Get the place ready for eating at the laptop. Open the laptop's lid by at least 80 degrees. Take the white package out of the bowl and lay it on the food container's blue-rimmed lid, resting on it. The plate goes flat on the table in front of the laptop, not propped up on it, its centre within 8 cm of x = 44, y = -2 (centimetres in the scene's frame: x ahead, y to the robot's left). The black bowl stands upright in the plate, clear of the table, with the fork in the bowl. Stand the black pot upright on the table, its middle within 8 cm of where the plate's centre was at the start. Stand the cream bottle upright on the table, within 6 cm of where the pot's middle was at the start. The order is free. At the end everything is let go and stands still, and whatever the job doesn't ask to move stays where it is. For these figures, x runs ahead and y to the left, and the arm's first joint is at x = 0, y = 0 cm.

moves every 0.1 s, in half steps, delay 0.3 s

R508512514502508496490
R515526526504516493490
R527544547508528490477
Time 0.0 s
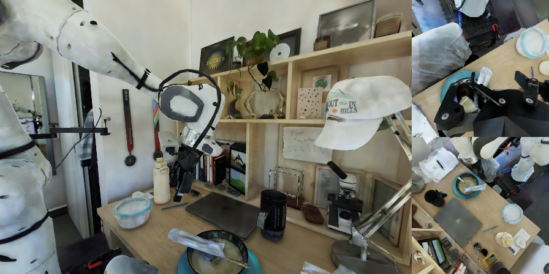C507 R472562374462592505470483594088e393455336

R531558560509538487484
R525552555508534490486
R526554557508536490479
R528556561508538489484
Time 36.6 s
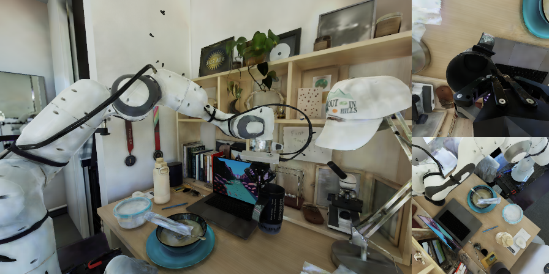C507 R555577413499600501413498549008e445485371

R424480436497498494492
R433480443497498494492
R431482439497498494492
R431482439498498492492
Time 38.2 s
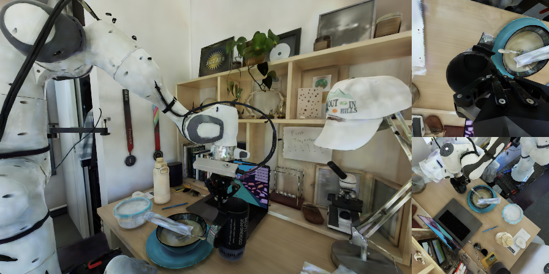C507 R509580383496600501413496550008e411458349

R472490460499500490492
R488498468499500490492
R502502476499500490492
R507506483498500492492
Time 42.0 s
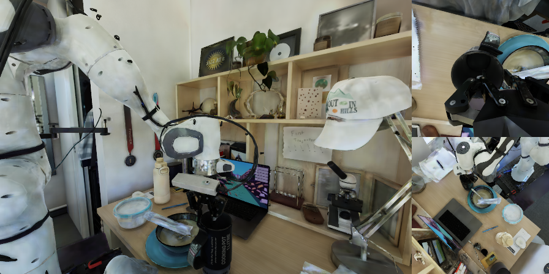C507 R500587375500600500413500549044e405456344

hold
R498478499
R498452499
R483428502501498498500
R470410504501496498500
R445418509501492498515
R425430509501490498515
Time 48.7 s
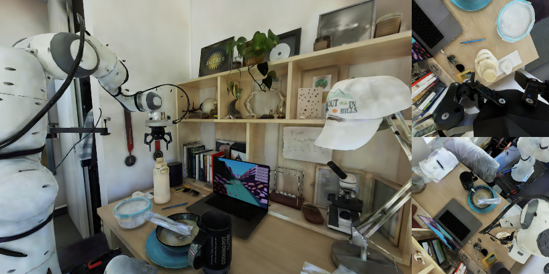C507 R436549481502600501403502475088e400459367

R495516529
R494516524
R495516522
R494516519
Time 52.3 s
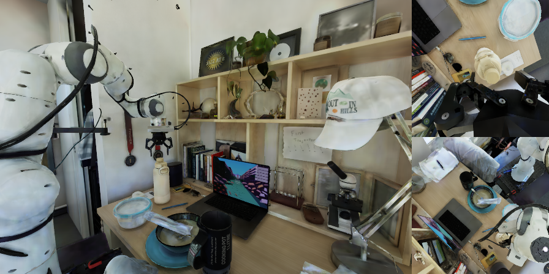C507 R435560484500600499404500470088e403462373

R508538514
R508534514
R510532515
R510530515
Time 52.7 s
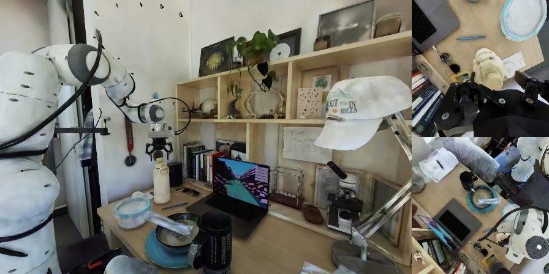C507 R435565484499600500405499470088e404462374

R510530515
R509532516
R509532516
R509526516
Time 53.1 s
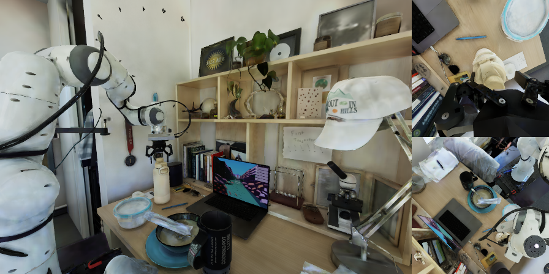C507 R435568484499600500405499470088e404463374

R509520516501496498460
R510514515501496498460
R509512516501496498460
R508510515501496498460
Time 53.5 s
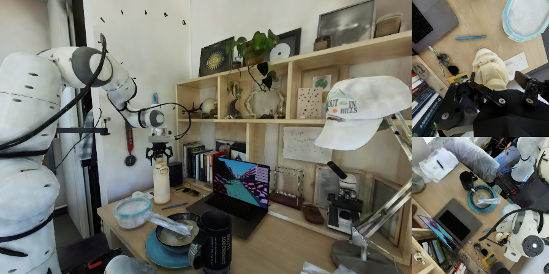C507 R435571484499600500405499470085e405463375

R506512515501496498460
R506512515501496498460
R506512515501496498460
R504512514
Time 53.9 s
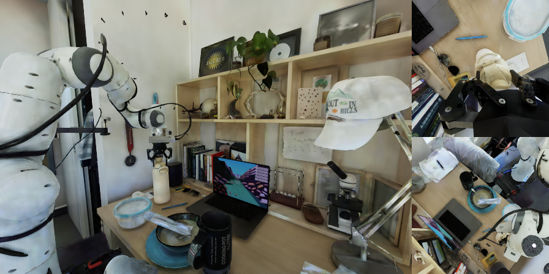C507 R436571484500600500405500470069e405463375

R506512515
R505512512
R505512512
R506512510
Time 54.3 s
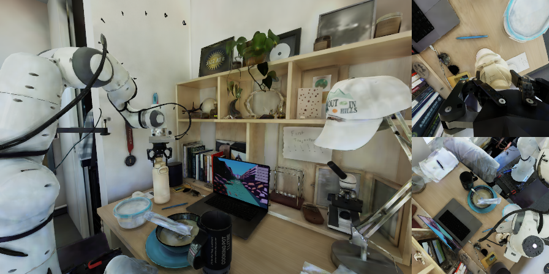C507 R436571484500600500405500468069e405464376

R506512510
R506512510
R506512510
R506512510
R506512510
R506512510
R506512510
R506486510
R506462510
R509436505
R514410499
R530404475
R546404450
R549414436
R552424421
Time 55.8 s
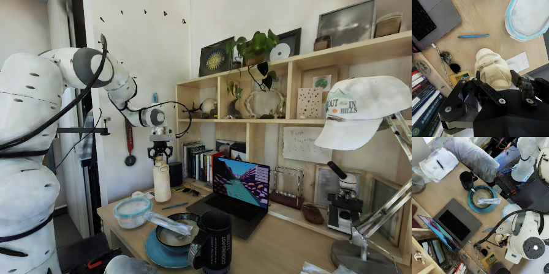C507 R437567485501600500405501467069e405463375

R547432414
R543438409
R542440407502502505490
R543442405502502505490
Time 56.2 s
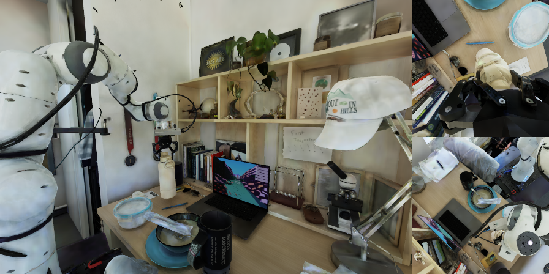C507 R448560478502600499406502467069e404461370

R542442407504502505490
R544446410504502505490
R545448413504502505490
R547450418504502505490
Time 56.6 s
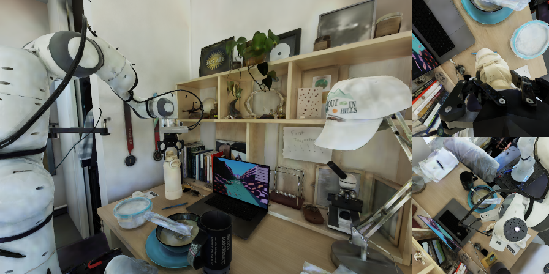C507 R458557467502600499406502467069e403459365

R549454422504502505490
R552458426504502505490
R552460430504502505490
R554464434504502505490
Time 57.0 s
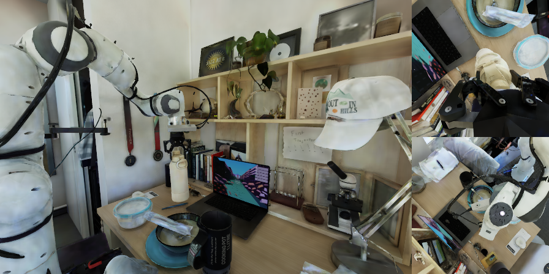C507 R468555457502600499405502467069e403458361

R557464438504502505490
R558466443504502505490
R563468448504502505490
R567470452504500505490
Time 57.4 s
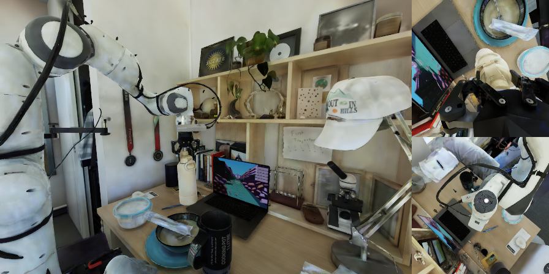C507 R480555447502600498405502468069e404458359

R570472459506500506490
R578474465506500506490
R583478470506502506490
R582480474506502506490
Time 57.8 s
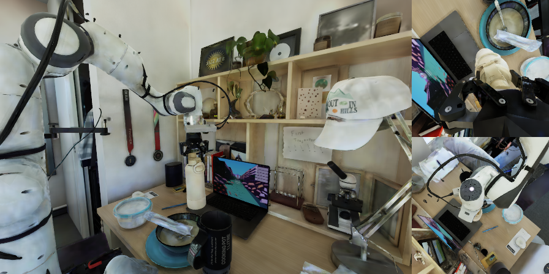C507 R491555438502600498405502467069e407458358

R583480477506502506490
R585480478506502506490
R584480480506502506490
R585478478506502506490
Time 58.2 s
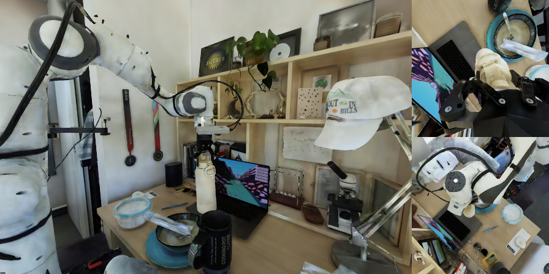C507 R503556431502600498405501468069e412460359

R586478476506500506490
R585478478506500506490
R585478478506500506490
R587478479506502506490
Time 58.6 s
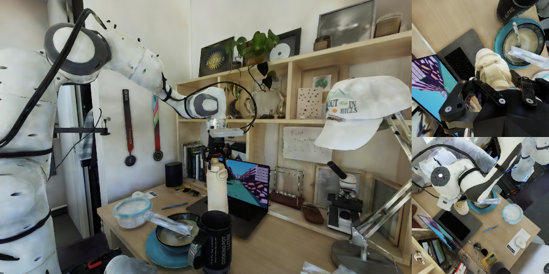C507 R517559426502600498405501468069e419463362

R587478479506502506490
R588478477506502506490
R589478478507502504490
R588478480507502504490
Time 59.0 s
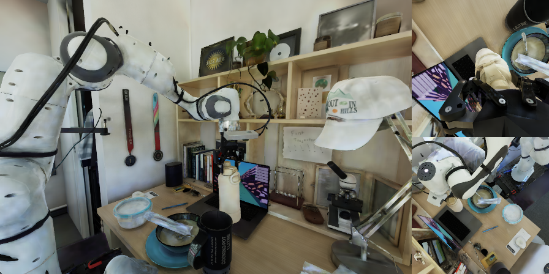C507 R530561420502600498405501468069e426467364

R588478480507500504490
R589478478507500504490
R591478479507500504490
R591478479507502504490
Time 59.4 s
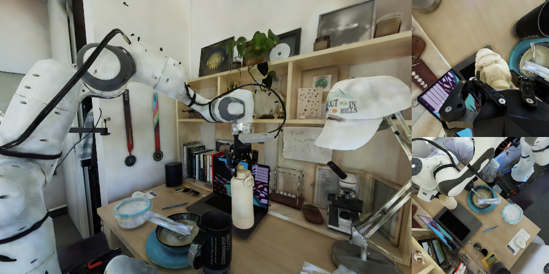C507 R543563414502600497405501468069e434473365

R593478480507502504490
R592478482507500504490
R585484487509500505490
R574488490509500505490
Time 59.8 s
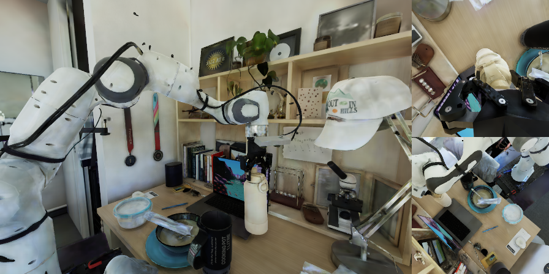C507 R557565407502600497405501468069e444482366

R553484499508500502490
R534490509508500502490
R516490516508500502490
R505490516508500502490
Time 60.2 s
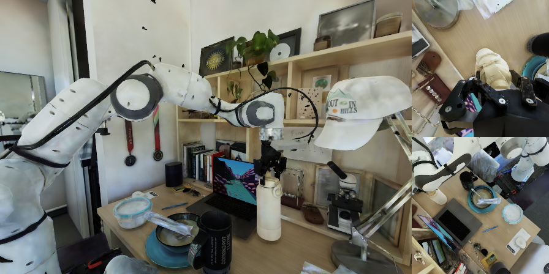C507 R566568403501600497405500468069e451490367

R499486515508500502490
R495490513508502502490
R495496513508502502490
R495496513508502502490
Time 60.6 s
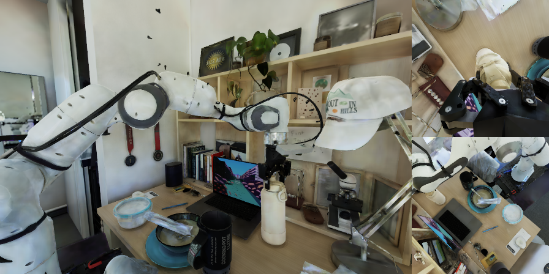C507 R569571403501600496405500468069e454494367

R493502512508502502490
R492508511508502502490
R492510511508502502490
R492510511508502502519
R492510511508502502519
R492510511508502502519
R490506510510502503513
R491496509508500502500
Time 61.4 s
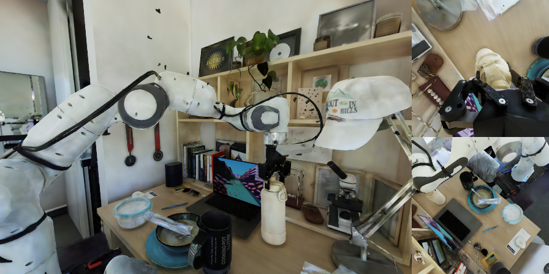C507 R569571403501600497405500468075e454494367

R493488505
R494486499
R495486497
R494490494
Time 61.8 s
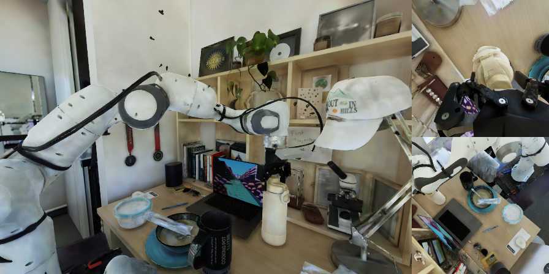C507 R568574405500600500405500468088e454494367

R495494497
R495498497
R496502500
hold
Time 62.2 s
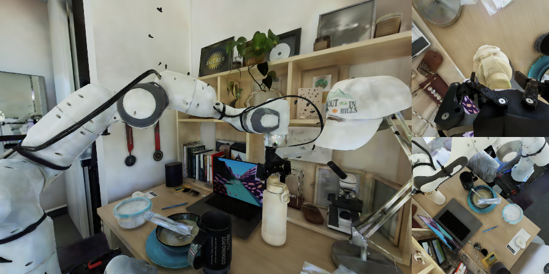C507 R568572405501600501405501468088e454493367

hold
hold
hold
hold
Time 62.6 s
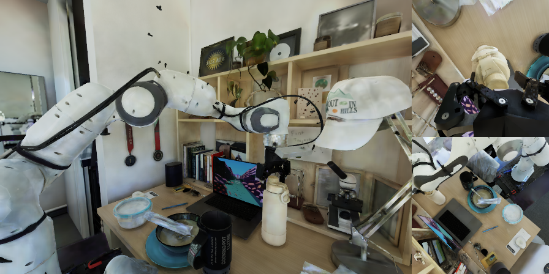C507 R567572404500600501405500468088e453492367

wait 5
R503474499
R503448499
R496420500499504502500
R485400499498508504500
R455416498493520508500
R430440498492534511500
R432470499490532510500
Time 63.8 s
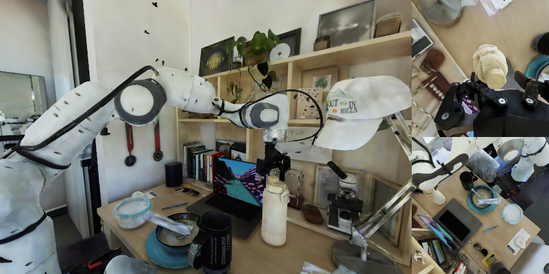C507 R567564405501600501405501468088e452490366

R418488496487536511500
R406498489487542511500
R413500484485538510500
R406498481485540510500
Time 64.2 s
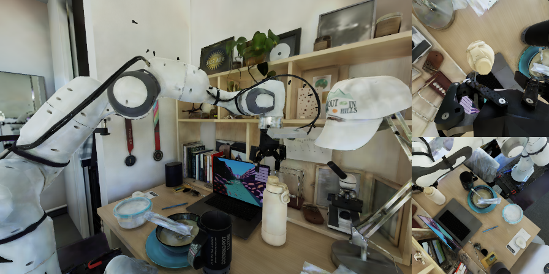C507 R560556407497600501402498480088e448485366

R400498479485544510500
R414500478486538508500
R409506480485542510500
R404510480485544510500
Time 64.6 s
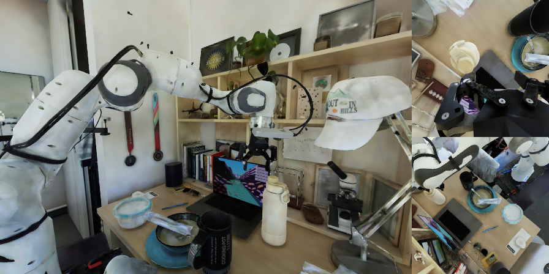C507 R548556408492600498400492498088e442479366

R419510481486538508500
R414514483486540508500
R411516483486544508500
R424514484487538507500
